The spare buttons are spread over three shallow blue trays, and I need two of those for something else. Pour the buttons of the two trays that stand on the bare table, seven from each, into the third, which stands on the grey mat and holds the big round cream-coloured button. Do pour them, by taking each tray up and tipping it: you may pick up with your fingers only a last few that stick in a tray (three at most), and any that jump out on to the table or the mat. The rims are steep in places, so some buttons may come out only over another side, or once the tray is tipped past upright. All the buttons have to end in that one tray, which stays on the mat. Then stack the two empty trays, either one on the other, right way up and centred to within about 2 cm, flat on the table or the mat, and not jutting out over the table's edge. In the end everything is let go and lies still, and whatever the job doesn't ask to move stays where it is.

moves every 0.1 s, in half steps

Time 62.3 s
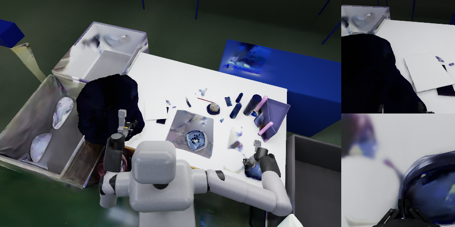C560 R633830333500600500590500457005e616723266 L430793401507560580600501491071e416782274

R500462496498500500508
R481444515500500500519
R464430532502500500515
R443428553510498496528
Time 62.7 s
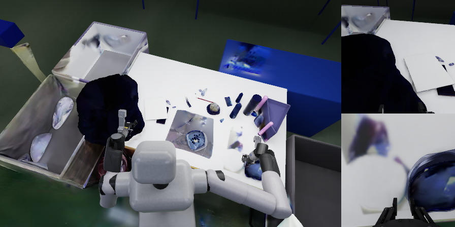C560 R628819337501600501590500457028e615723264 L430793401507560580600501491071e416782274

R433434561513498489521
R423436562517498487532
R423436562519496487521e498514496
R423436562519496487519e500518506
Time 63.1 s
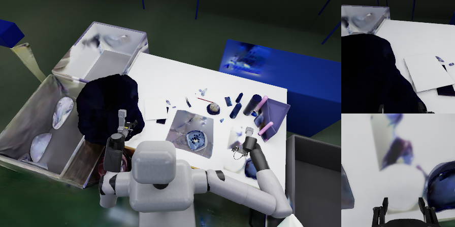C560 R614806349511599513590496456063e615723263 L430793401507560580600501491071e416782274

R421434570523498489509
R439456553518498491505
R460478532510498494500
R475490517506498496500
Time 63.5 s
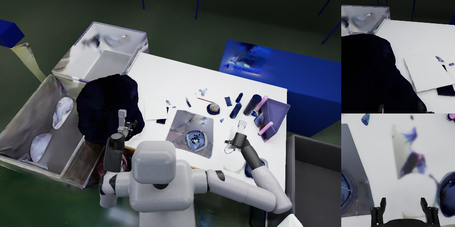C560 R604798359516596524590496456070e616723267 L430793401507560580600501491071e416782274

R479494515506498496500
R487494513
R486496509502498498500
R488496509504500498500
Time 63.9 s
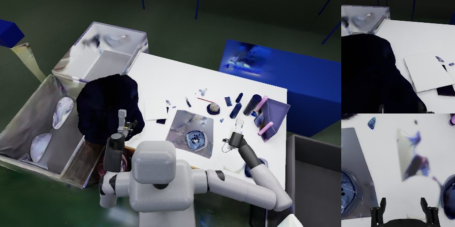C560 R601797361518595527590495456070e616723269 L430793401507560580600501491071e416782274

R488496509
R489496511502498498500
R490496508
R494498502
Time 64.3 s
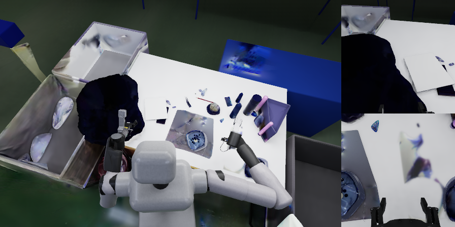C560 R599797363519594528590495457070e617722271 L430793401507560580600501491071e416782274

hold
hold
hold
hold
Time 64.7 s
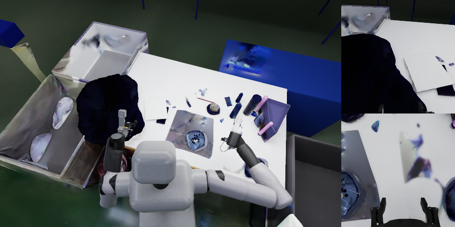C560 R599797363519594528590495457070e617722271 L430793401507560580600501491071e416782274

hold
hold
hold
hold
